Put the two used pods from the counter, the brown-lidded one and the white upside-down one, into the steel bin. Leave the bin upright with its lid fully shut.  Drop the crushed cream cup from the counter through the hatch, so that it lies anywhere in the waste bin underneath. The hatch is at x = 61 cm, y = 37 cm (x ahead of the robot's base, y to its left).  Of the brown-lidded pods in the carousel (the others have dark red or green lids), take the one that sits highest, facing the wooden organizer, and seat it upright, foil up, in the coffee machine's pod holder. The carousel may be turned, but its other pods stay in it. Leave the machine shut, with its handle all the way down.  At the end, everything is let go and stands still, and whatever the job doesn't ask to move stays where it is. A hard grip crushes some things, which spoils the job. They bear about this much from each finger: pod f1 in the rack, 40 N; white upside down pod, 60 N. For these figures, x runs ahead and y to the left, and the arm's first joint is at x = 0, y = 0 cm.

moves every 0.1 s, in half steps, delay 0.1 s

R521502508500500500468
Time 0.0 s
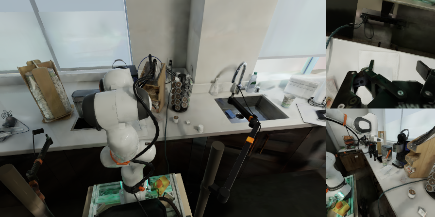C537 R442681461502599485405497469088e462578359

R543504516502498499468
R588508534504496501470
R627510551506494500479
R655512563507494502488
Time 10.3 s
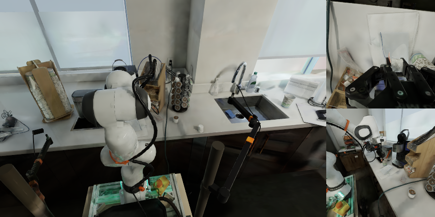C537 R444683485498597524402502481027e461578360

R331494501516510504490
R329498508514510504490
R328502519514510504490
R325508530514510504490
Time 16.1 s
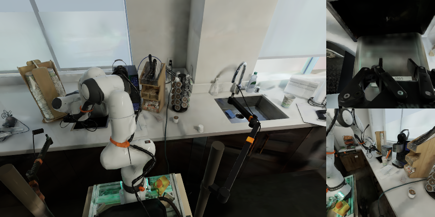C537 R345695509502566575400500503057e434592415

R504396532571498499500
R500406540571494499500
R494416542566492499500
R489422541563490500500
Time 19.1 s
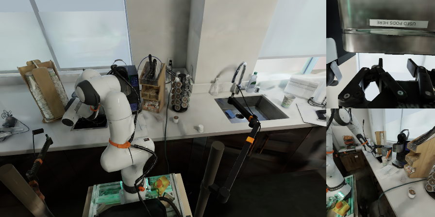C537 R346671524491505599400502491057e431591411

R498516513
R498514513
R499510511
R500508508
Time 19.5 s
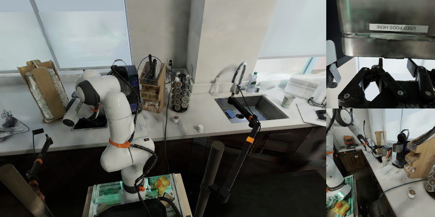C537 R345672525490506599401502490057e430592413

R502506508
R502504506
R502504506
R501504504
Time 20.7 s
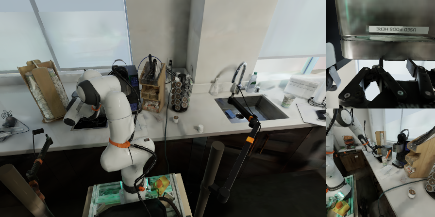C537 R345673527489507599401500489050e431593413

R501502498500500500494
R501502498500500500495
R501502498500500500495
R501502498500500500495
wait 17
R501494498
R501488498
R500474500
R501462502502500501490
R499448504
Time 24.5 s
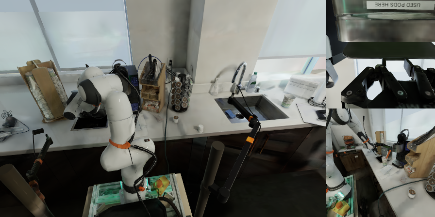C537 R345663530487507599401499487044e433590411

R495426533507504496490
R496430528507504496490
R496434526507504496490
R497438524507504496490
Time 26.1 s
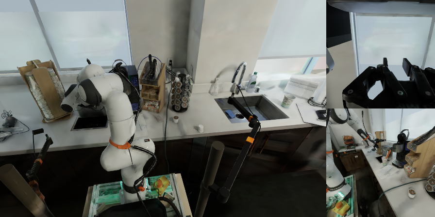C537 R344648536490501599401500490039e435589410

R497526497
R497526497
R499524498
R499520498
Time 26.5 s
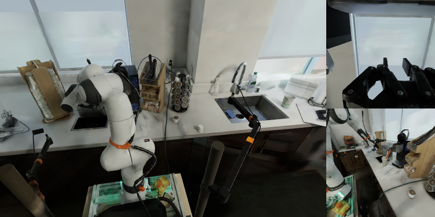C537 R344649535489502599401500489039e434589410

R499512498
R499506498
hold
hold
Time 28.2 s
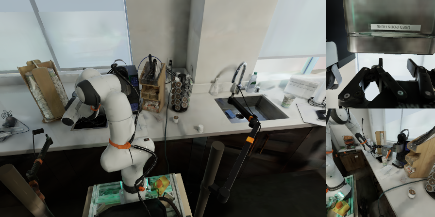C537 R346672521489510599401500489056e432589409

R495494497
R495494497
R495494497
R495496497
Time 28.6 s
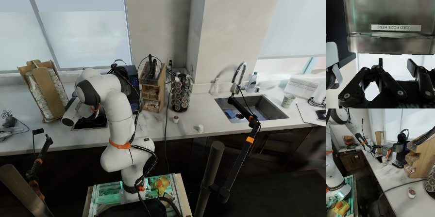C537 R346671521489510599401500489056e432589409

hold
hold
hold
R503500503
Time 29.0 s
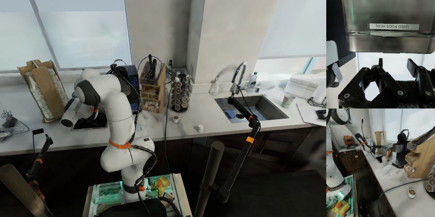C537 R345671520489508599401500489056e432590409

R503500503
hold
hold
hold
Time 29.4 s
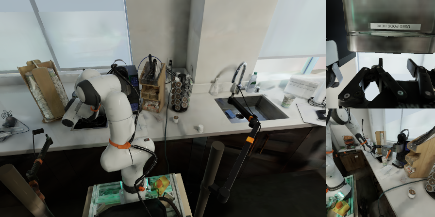C537 R346671521489508599401500489056e432590409

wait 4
R499500509
R498500520
R497500530500496500500
R495500537
R491504538
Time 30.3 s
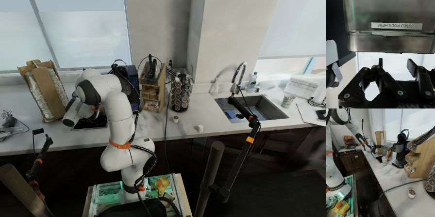C537 R347671522489507599401501488056e432590410

R488508537
R485512532
R483514528
R485514526
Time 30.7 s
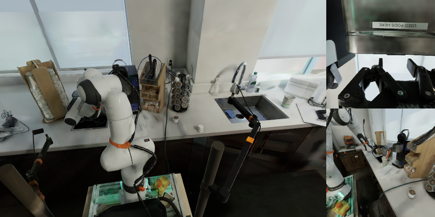C537 R347671525488506599401501488056e432591412

R487512525
R487510521
R489506518
R490504516
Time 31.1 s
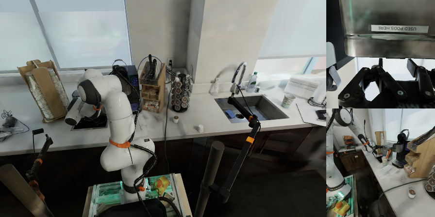C537 R346673527488507599401501488056e432592413

R490502514
R490502514
R490502514
R491502513
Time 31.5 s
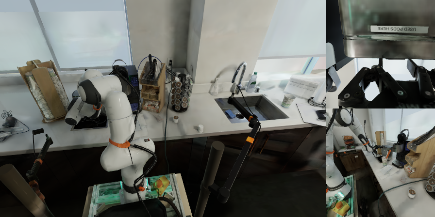C537 R346673527488507599401500488056e432592414

R492502509
R494502502
R495502497
R496502495
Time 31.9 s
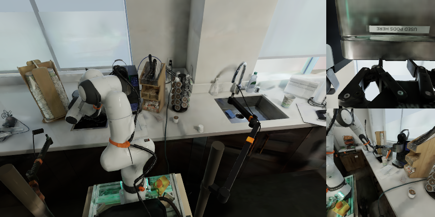C537 R345673529487508599401500487056e431593415

R499500496
hold
hold
hold
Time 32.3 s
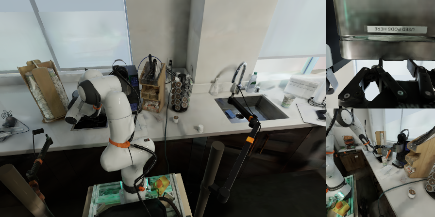C537 R345673529487508599401500487056e431593414

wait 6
R502500499500500500482
R502500499500500500482
R502500499500500500484
R501500498500500500494
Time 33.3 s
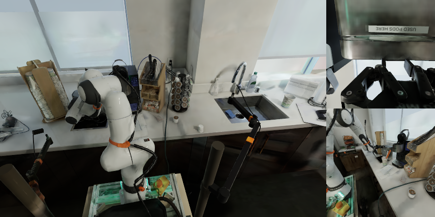C537 R345673529487508599401500487045e431593414

R499500498500500500495
R499500498500500500495
R499500498500500500495
R499500498
R499500498
R499500498
R499500498
R499500498
R499500498
R499500498
R499500498
R499498498
R499494498
R499486498
R499478498502500499490
R500468500
R499458502504500501490
R499450504
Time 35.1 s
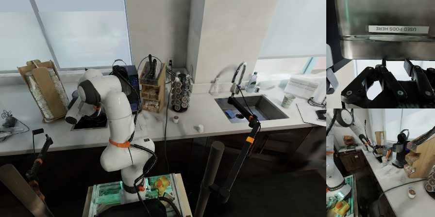C537 R345673529487508599401500487044e431593414

R498442507
R498440507
R499438509506500500490
R499444509506500500490
R499450509506500500490
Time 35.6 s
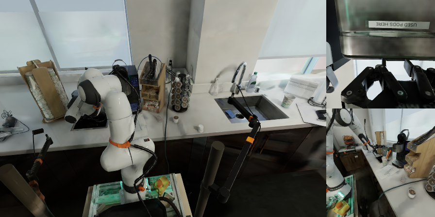C537 R345671529487508599401500487044e432592413

R499456509
R499460509
R499462509
R499462509
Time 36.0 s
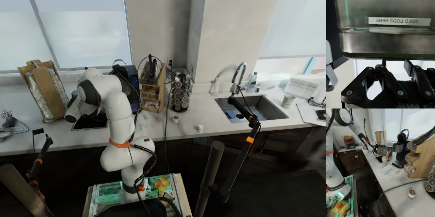C537 R345669529487507599401500487044e432592413

R500464508
R500472506
R501484504
R501496502
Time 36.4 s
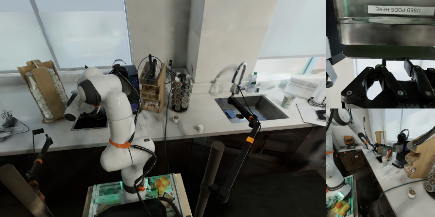C537 R345665530487505599401501487044e432591412

hold
R501506502
R500508500
R500508500
R500508500
R500508500
R500508500
R500508500
R500508500
R501502504
R500494508
R500488513501500502490
R500480515
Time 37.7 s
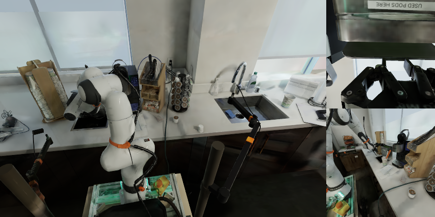C537 R345664530487505599401501487044e433591412

R499472517
R498466520
R498460521
R498458521
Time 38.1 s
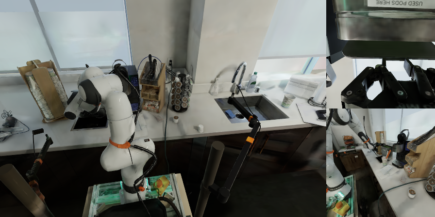C537 R345663531487506599401500486044e433591412

R498460520
R498462520
R498466515
R498470513
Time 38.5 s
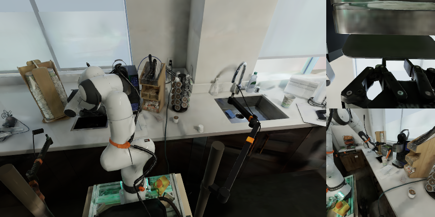C537 R344660534487505599401500487044e433591412

R499474509
R498478507
R499482504
R499484504
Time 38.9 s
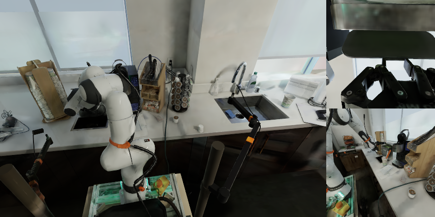C537 R344658535487505599401500487044e434591412

R499484504
R499484504
R499484504
R501486502
R500488500
R500492500
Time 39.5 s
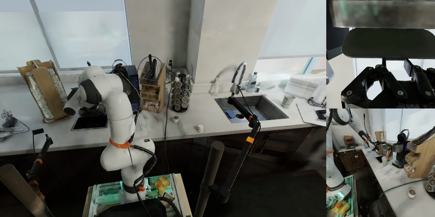C537 R344657535487505599401500487044e434591412

R499494498
R501496498
R501496498
hold
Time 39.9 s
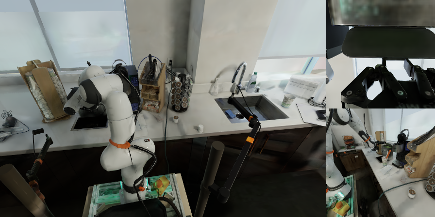C537 R344657535487505599401500487044e434591412

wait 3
R501504498
R501504498
R501504498
R501504498
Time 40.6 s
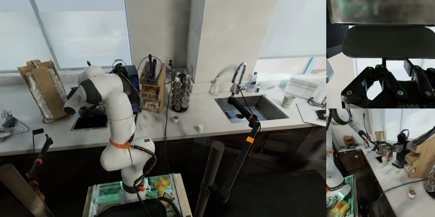C537 R344656535487504599401500487044e434590412

R500502500498500499490
R500500500495500497490
R499496504489500497490
R499492509484500496490
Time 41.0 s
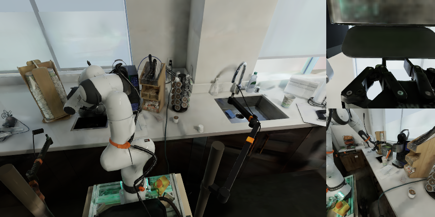C537 R344656535487505599401500487044e434590412

R496488516480500496490
R496486520476500497490
R496488522478500496490
R496490522480498496490
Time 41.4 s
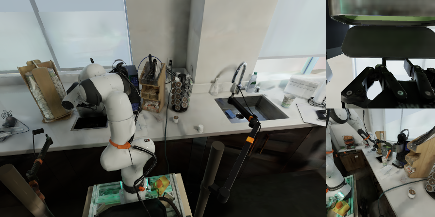C537 R344654536487515598401500487044e435589410

R496492522482498497490
R496494522484500496490
R497494524484500496490
R497494524484500496490
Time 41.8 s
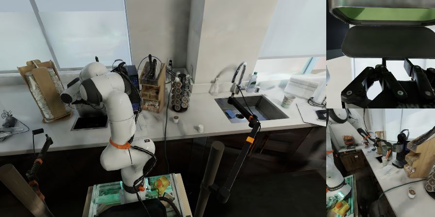C537 R344652538487523596401500487044e436589411

R495494525484500496490
R496496526484498496490
R496496528486498496490
R494498529486498496490
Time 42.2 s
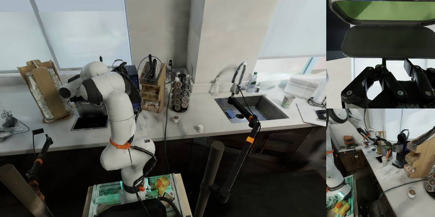C537 R344650539488530594401500487044e437589411

R495498531486500496490
R493498533484500496490
R494500535484500496490
R492500536484498496490
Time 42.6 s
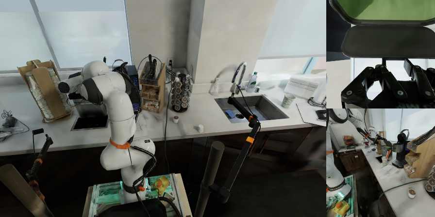C537 R344649540488537592401500488044e437589412

R493502538486498496490
R491502538486498496490
R491502538486498496490
R491502538484498496490
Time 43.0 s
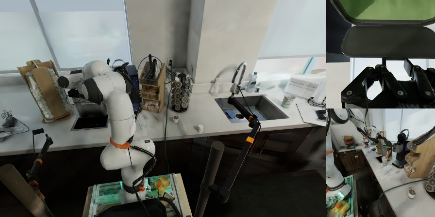C537 R344648542489544589401500488044e437590413

R491502538484498496490
R491502538484496496490
R491502538484496496490
R490504536486498496490
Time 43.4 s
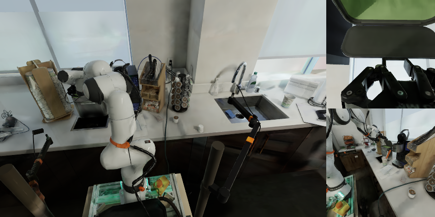C537 R344648544489550586401500488044e437591415

R493504538486498496490
R493504538484498496490
R493504538484500496490
R495502537484500496490
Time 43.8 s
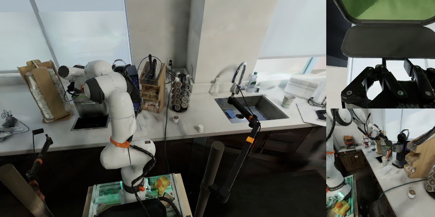C537 R343647546488556582401500486044e437592417

R495502537484502496490
R495502537484502496490
R494502542478502496490
R493502546474500496490
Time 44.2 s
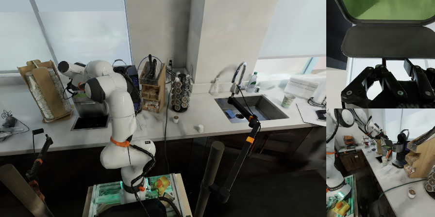C537 R343647548489561578401500486044e437594420

R495504545475500495490
R495506545478500496490
R496508543480500498490
R498508542480500498490
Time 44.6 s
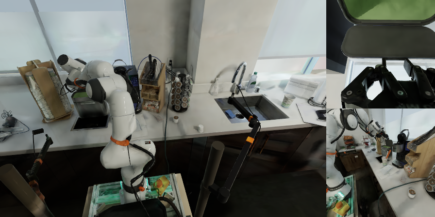C537 R342646550491569572401500487044e435598424

R500508540480500498490
R501508537483500499490
R500508535483500499490
R502506533483500499490
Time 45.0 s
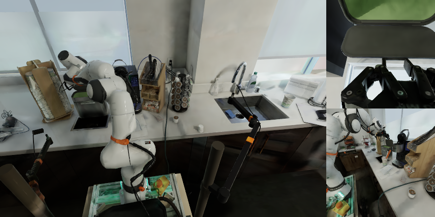C537 R341646553491574567401500486044e433602427

R501506531485500498490
R501506529485500498490
R502506527489500499490
R503508524491500499490
